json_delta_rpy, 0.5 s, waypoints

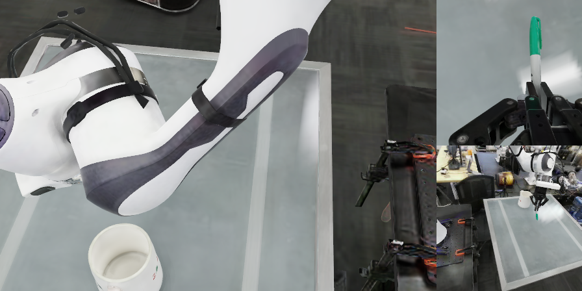R 633 58 85, -18 -46 -87, -94 33 2, 11. Camera 438 462 719, 9 -59 -80, -99 -15 0

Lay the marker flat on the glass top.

{"arm": {"position": {"x": -4.0, "y": -26.9, "z": -39.5}, "rotation": {"roll": 0.4, "pitch": -1.2, "yaw": 3.1}, "grip": 0.00}}
